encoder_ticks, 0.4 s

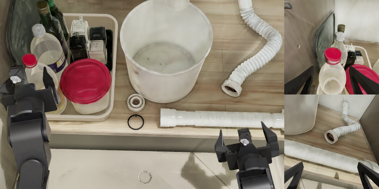R joints 5 11 5 -106 5 3 31, 439 -221 308, 93 3 -36, 14 -95 28, 99. L joints 15 -12 -3 113 2 17 -57, 500 282 469, 93 20 -30, 21 -98 -1, 62. Camera 107 22 1234, 42 1 -91, 3 -100 0
2101,2177,2104,843,2103,2085,2405,99,2220,1911,2009,3338,2065,2242,1403,62

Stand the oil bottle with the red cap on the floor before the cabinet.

2101,2177,2104,843,2103,2085,2405,99,2236,1909,2011,3300,2085,2233,1426,62
